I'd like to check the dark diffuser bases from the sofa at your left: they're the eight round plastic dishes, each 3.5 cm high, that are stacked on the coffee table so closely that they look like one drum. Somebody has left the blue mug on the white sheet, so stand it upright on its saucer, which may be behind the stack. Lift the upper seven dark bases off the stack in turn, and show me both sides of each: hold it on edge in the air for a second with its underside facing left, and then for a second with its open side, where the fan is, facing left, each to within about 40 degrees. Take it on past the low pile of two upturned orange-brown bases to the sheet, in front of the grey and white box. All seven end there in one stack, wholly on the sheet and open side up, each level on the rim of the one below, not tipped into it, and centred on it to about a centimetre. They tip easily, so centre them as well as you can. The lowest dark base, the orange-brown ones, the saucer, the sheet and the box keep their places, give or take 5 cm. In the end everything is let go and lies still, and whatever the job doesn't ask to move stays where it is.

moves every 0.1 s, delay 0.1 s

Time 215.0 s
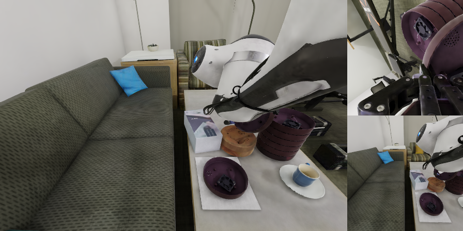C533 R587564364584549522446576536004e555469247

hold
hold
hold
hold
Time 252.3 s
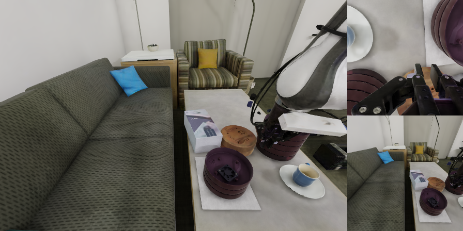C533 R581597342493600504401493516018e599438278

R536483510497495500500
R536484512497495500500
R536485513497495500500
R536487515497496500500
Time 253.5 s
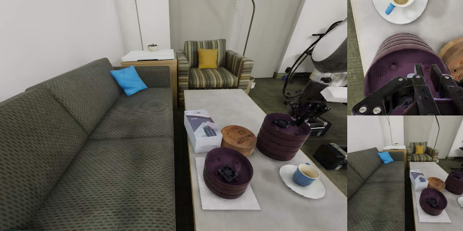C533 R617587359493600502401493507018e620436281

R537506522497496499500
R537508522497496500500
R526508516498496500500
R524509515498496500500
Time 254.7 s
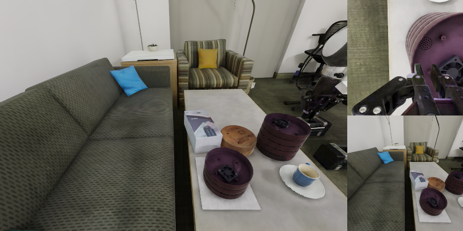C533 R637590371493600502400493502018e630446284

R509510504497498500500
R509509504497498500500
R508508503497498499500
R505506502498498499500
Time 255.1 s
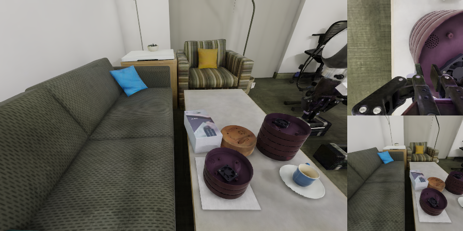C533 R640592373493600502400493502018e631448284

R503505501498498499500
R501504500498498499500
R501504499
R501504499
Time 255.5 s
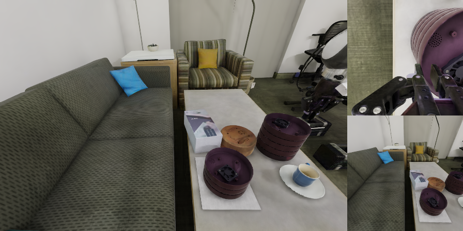C533 R640592373493600501400493501018e632449284

R501503499
R501502500
hold
hold
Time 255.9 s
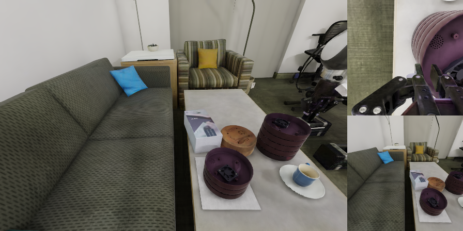C533 R640593373494600500400494499018e632450284

hold
hold
hold
R499507499
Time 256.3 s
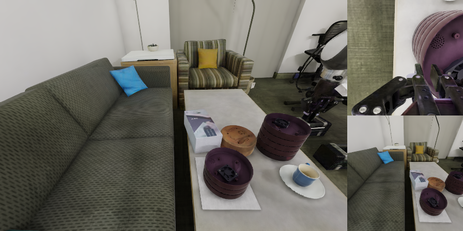C533 R641593373494600500400494499018e632451285

R498512499
R498516499
R498514500
R498512502
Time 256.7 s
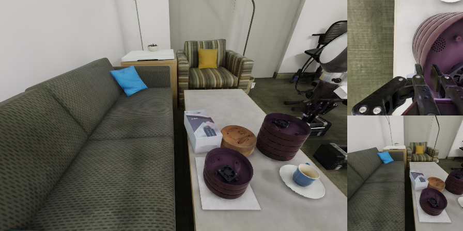C533 R640596372494600499400494500018e632452285

R498510503
R498510504
R498510504
R498511503
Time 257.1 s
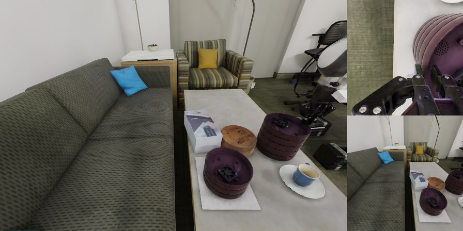C533 R640599372494600498400494500018e632455285

R498510503
R498507504
R498504504
R498501505
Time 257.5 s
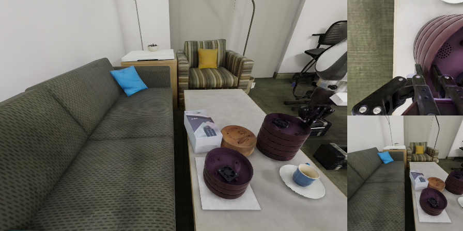C533 R640601371494600498400494500018e632457285

R498500504
R498500504
R498501503
R499501502
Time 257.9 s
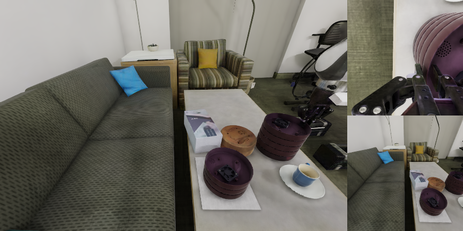C533 R640601372493600499400493500018e632458285

hold
hold
hold
hold
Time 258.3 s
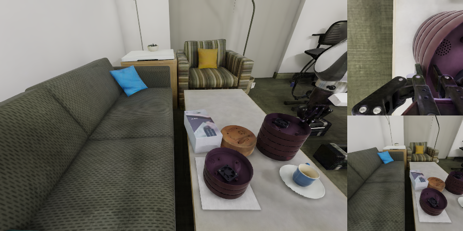C533 R640601373494600500400494500018e632458285

hold
hold
R500499499500500500482
R500499499500500500482
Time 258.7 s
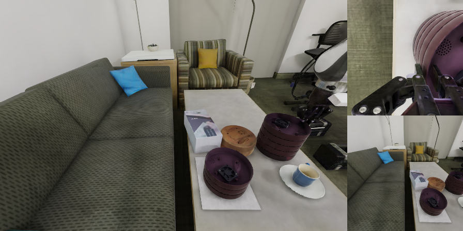C533 R640601373494600500400494500015e632458285

R500499499499500500485
R500499499499500500495
hold
hold
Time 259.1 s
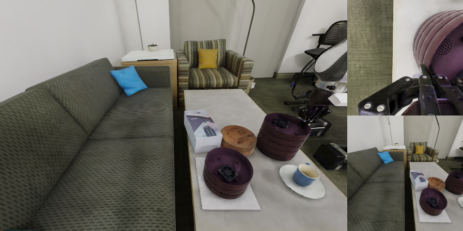C533 R640601373494600500400494500004e632457285

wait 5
R498488498499500502497
R496476497499500504497
R490464496498500509497
R485454493498500514497
R480449489498500519497
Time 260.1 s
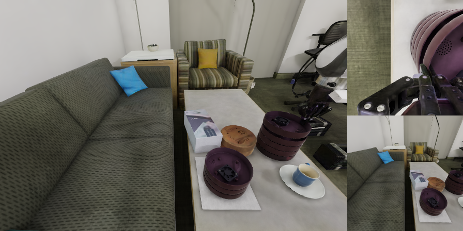C533 R638596373489599498401489501004e634454285

R477448485498499522497
R473450483498499524497
R469452482498498525497
R466455482498498526497
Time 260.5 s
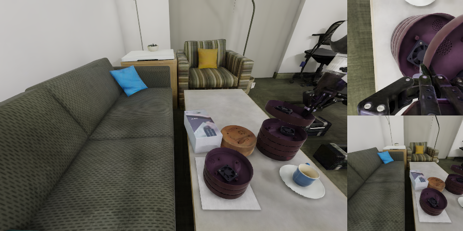C533 R632583371470595495405470503004e642446282

R464457482498499526497
R463458483499499526497
R463459483500499526497
R462460484500500526497
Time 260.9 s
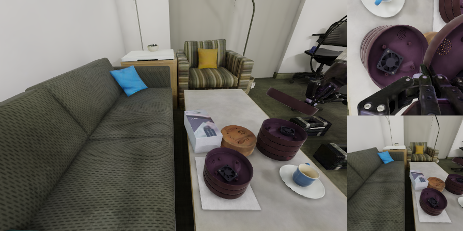C533 R623573367448585490415448505004e649442279

R462460484500500526497
R461461485500500526497
R461461485500501525497
R461463486500501524497
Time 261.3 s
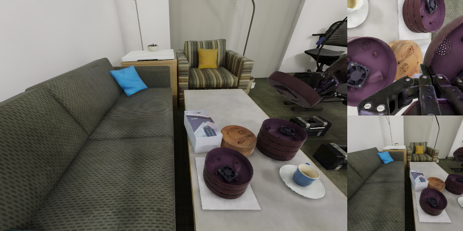C533 R612563362430570487429430508004e654441277

R460464486500501524497
R460466487501502524497
R460467488501502523497
R467474491502503519497
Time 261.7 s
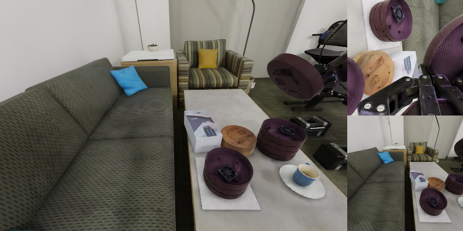C533 R601554357417554485445417510004e658441275

R475480494502503515497
R482485497503503512497
R485487499503502510497
R487488500503502509497
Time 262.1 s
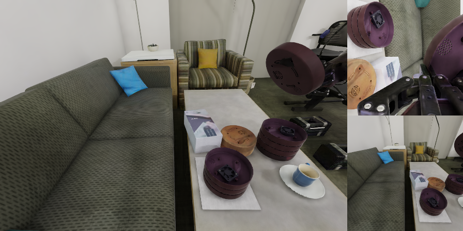C533 R595550355412545485453413512004e659441274

R487488500503503509497
R487488500503503509497
R490489501503503508497
R493491502503503507497
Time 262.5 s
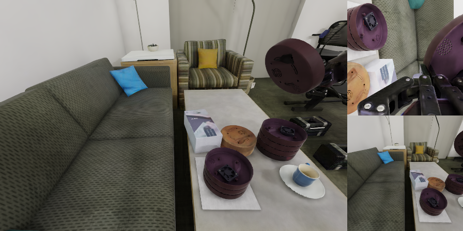C533 R593549354411542485456411512004e660441274

R495492503503503506497
R495493503504503505497
R495493503504503505497
R495493503504503505497
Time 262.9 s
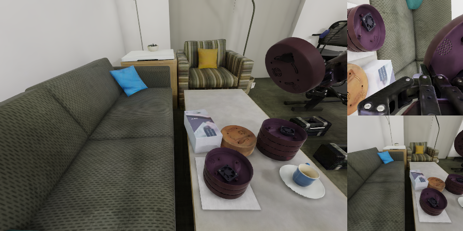C533 R592548354410540485458410512004e660441274

R497495503503502504497
R499497502502502502497
R500499502
hold
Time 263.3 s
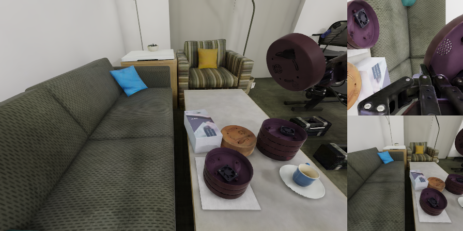C533 R592547355408537488462408511004e661441274

hold
hold
hold
hold
hold
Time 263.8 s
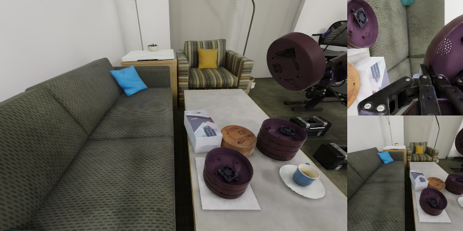C533 R591547355408537488462408511004e661441274

hold
hold
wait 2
R502510501501500495497
R504520502501500490497
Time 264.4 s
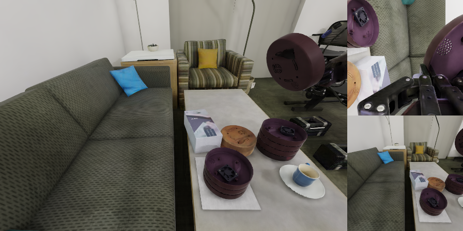C533 R592547355408538489461409511004e661441274

R506532503503500482497
R509541502503499476497
R511543500504499472497
R512541499504498470497
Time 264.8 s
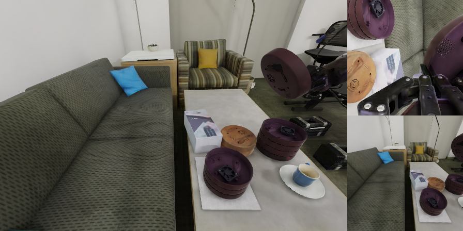C533 R593558358416553494446416509004e657440275

R513536498503499469497
R514532498502499469497
R513527498502500469497
R512524498502501469497
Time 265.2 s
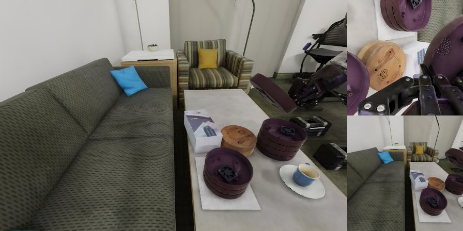C533 R595570360434575499425434506004e647436278

R510520498502501469497
R509517499502501470497
R508513499503502470497
R507510500503502470497
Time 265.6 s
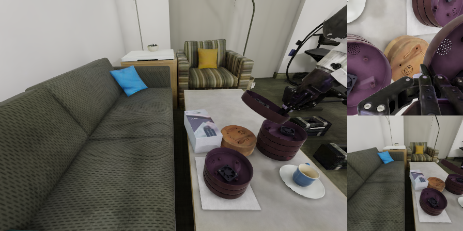C533 R597577360458591503409458506004e632433279

R505507500503503470497
R503504500504503470497
R500501501504503471497
R499499501505503471497
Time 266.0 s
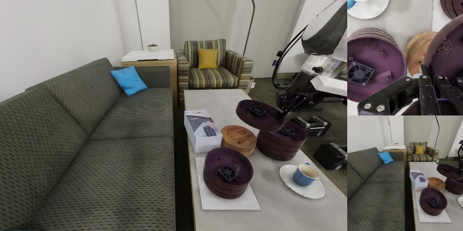C533 R597581361486599507401485508004e613431278

R498496501505503471497
R497495502505503471497
R496496504506503470497
R495497504505503470497
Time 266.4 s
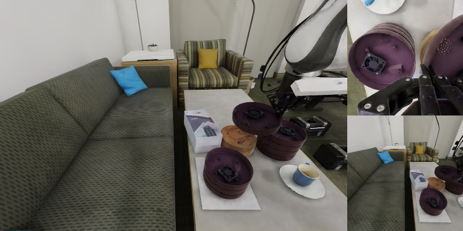C533 R595578360513598512401512511004e590432271

R495497504505503469497
R494495507505503469497
R492492510506503469497
R491489512506503468497
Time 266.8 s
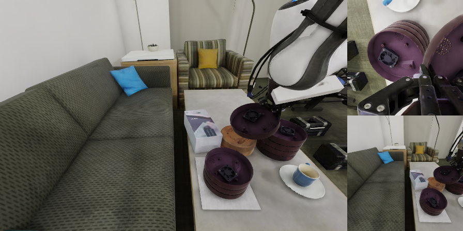C533 R592575358539591515408537516004e571439260

R490487513507503468497
R489484514507502467497
R487481515508502467497
R486479515508502466497
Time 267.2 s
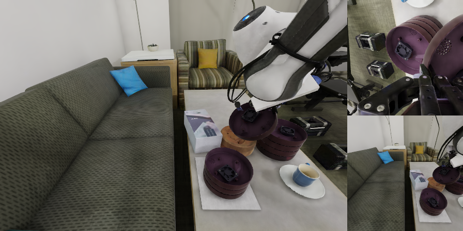C533 R588571358562577515422559522004e560450252

R485477515508502467497
R484476515508502468497
R488483515507500476497
R493489514506499483497
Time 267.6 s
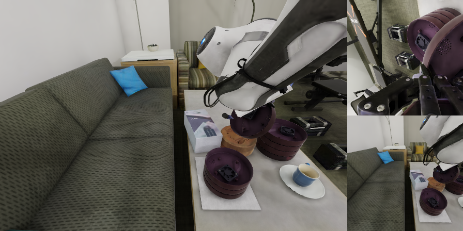C533 R583565359580558516440575527004e556460248

R499494512505498488497
R501494510504499491497
R501493508503499492497
R500493507502499493497
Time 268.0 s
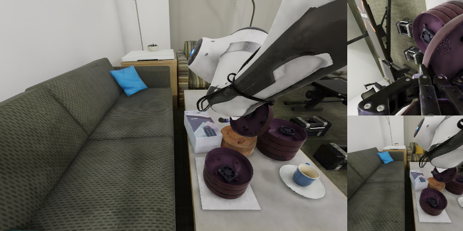C533 R583564360583553517444578528004e556465248

R498496506502499495497
R498499505501499497497
R499500503
hold
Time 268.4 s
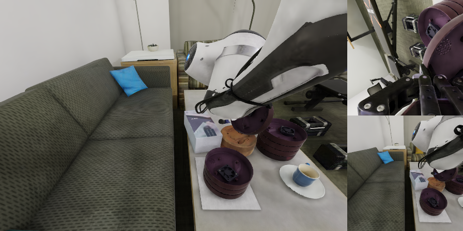C533 R583563362585549519448580529004e556467249

hold
hold
hold
hold
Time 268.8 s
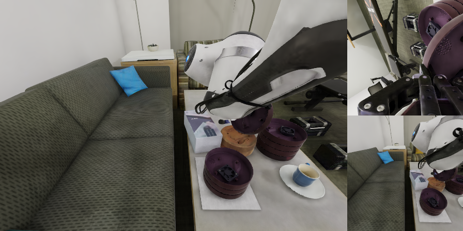C533 R583563362585549519448580529004e556467249

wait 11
R498505492498500507497
R496510486497500513497
R493517479495499521497
R491521473494499526497
R489523468492499529497
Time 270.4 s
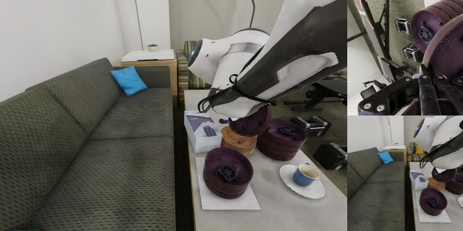C533 R582567360578560519437573527004e556461248

R489523464492499530497
R487523463492500530497
R487524463492500530497
R486525465492500531497
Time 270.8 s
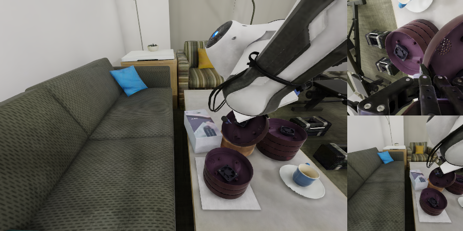C533 R577575350559579515420556522004e557449248

R486526468493500531497
R486526470494500530497
R487526472494500530497
R487527473495501528497e543476536
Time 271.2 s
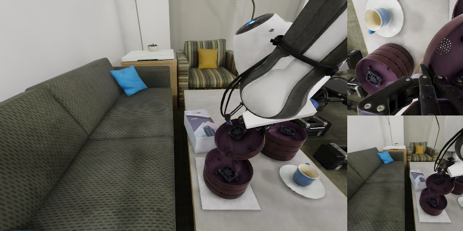C533 R571586340534593508407533517004e564441254

R488527476496501527497
R495517486498501519497
R498516490498502517497
R499516492499502514497
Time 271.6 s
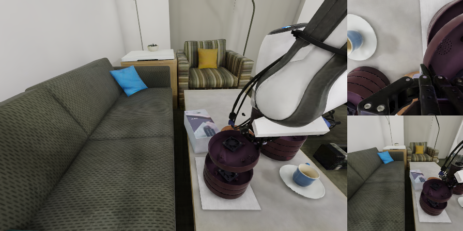C533 R567593333513599503402513516004e575437263

R498519491499502514497
R502515494500502510497
R506516497500502508497
R508516500500502506497
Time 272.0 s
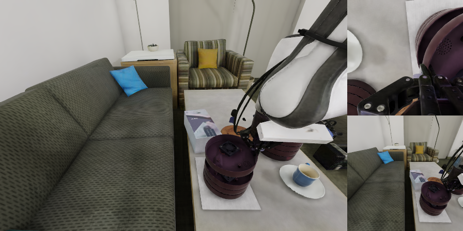C533 R564597330501600501401501516004e582437269

R508518501501502505497
R509519501501502504497
R509520502501503503497
R509521502501503503497
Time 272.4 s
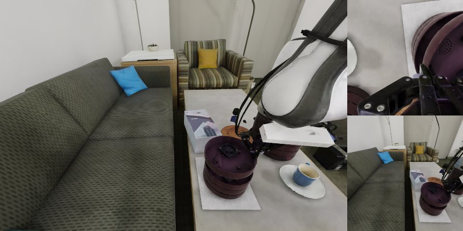C533 R563599329497600500401497515004e586438272

R509521503501503504497
R509520505502502503497
R510517507502503502497
R510515508502503501497
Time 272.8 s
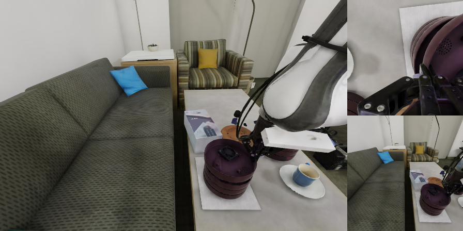C533 R563601328494600499401494515004e588440273

R508513507502503501497
R508512507502503501497
R509512507502503501497
R510512507502502500497
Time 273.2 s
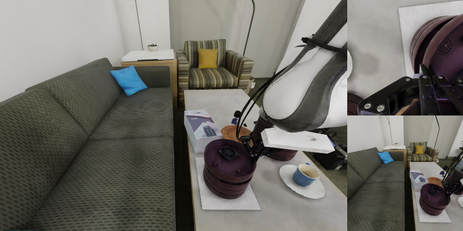C533 R563602328494600499401494516004e589441274

R509511506
R506509504
R503505503
hold
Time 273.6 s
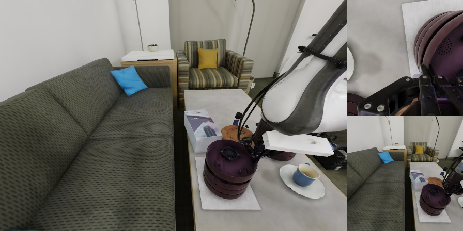C533 R565605330494600501402494517004e589443275

R499498501
R500497500
R500497499
R500498498
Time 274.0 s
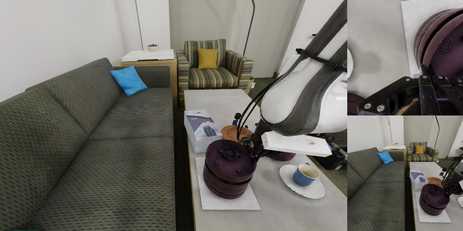C533 R565605330493600501402493517004e589444275

R501498498
R501498498
R501498498
R501498498
R501498498
R501501498
R501504498
R501504498
R501507498
R501510498
R501510498
R501510499
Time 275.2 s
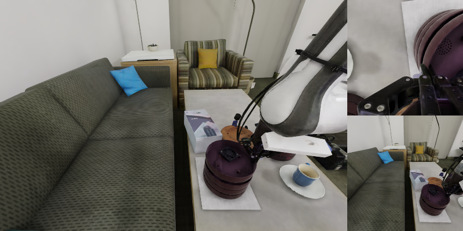C533 R565606330494600501402494517004e589444275

R500508500
R500507502
R499506502
R499506502
R499506503
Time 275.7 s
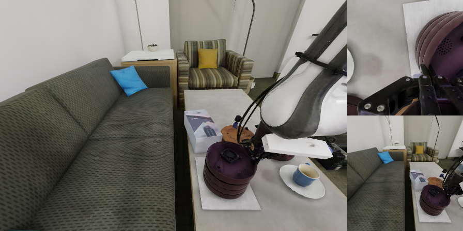C533 R565607329494600500402494517004e588445275

R499505503
R499503503
R499502502
hold
